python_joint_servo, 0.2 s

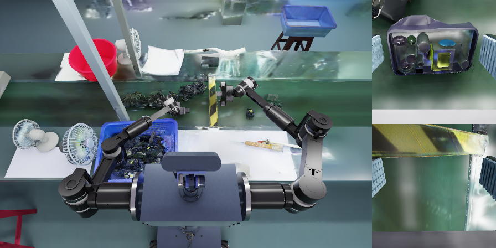R joints -8 68 -56 69 51 -52, 716 -210 134, 58 12 -81, 81 0 58, 81. L joints 17 100 -34 131 -55 124, 662 70 28, 57 -1 -82, -2 -100 0, 82. Camera -140 7 1266, 49 1 -87, 0 -100 -1
right.servo_j([-0.134, 1.186, -0.969, 1.209, 0.884, -0.908])
right.gripper.move(0.081)
left.servo_j([0.295, 1.737, -0.592, 2.282, -0.954, 2.163])
left.gripper.move(0.082)

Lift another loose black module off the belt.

right.gripper.move(0.084)
left.servo_j([0.300, 1.747, -0.573, 2.280, -0.945, 2.169])
left.gripper.move(0.084)
